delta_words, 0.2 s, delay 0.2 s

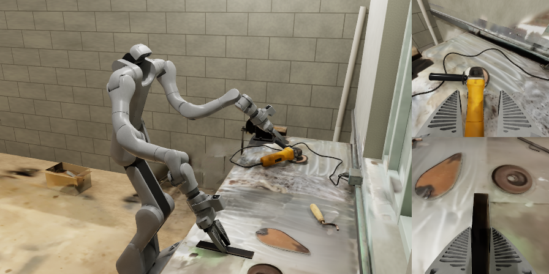R 76 891 1191, 51 84 -18, -32 -1 -95, 38. L 428 732 1995, 66 70 27, 37 0 -93, 84. Camera 911, 0 34 94, 100 0 0

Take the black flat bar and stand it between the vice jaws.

R right 0 tipaway 0 close 38 L right 0 open 2
